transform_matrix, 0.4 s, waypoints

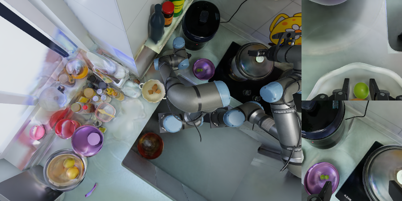R 378 -272 428, 48 0 -88, 0 -100 0, 88. L 487 88 40, -10 -17 -98, -76 64 -3, 34. Camera 79 353 1202, 10 -1 -100, -9 -100 0
right matrix: 0.879 0.004 0.476 0.378 0.006 -1.000 -0.002 -0.272 0.476 0.004 -0.879 0.428; gripper: 0.088
left matrix: -0.636 -0.765 -0.099 0.487 -0.747 0.643 -0.169 0.088 0.193 -0.033 -0.981 0.040; gripper: 0.034

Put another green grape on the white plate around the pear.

left matrix: -0.611 -0.787 -0.088 0.485 -0.770 0.617 -0.165 0.083 0.184 -0.033 -0.982 0.075
